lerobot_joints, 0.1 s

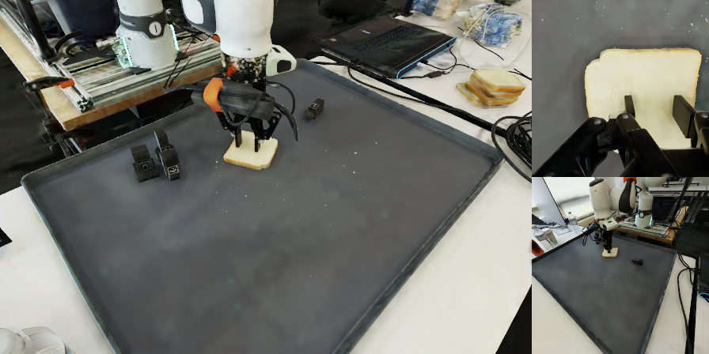R joints -8 20 3 -141 -4 161 -119, 476 -36 13, 1 -1 -100, -88 -47 0, 41. Camera 893 -380 466, -50 48 -72, 67 74 3
{"j1.pos": -8.5, "j2.pos": 19.9, "j3.pos": 3.5, "j4.pos": -140.8, "j5.pos": -4.3, "j6.pos": 161.4, "j7.pos": -118.7, "grip.pos": 47}

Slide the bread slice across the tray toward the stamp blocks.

{"j1.pos": -10.0, "j2.pos": 23.3, "j3.pos": 3.6, "j4.pos": -137.1, "j5.pos": -3.7, "j6.pos": 160.7, "j7.pos": -119.8, "grip.pos": 46}
